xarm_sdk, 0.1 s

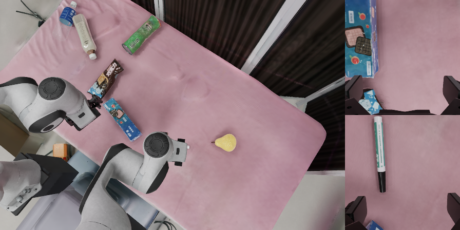R 436 -173 150, 2 0 -100, -87 -50 -1, 85. L 379 146 177, 0 0 -100, -97 23 0, 85. Camera 401 -252 1200, 16 13 -98, 61 -79 0
right.set_servo_cartesian([435.7, -172.7, 149.6, -179.2, -0.5, -60.1])
right.set_gripper_position(849)
left.set_servo_cartesian([378.5, 145.9, 176.6, -179.8, 0.0, -103.0])
left.set_gripper_position(847)

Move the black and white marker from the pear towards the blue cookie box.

right.set_servo_cartesian([428.4, -172.5, 153.6, -180.3, 0.0, -60.1])
right.set_gripper_position(850)
left.set_servo_cartesian([378.5, 145.8, 176.6, -179.8, 0.0, -103.0])
left.set_gripper_position(850)
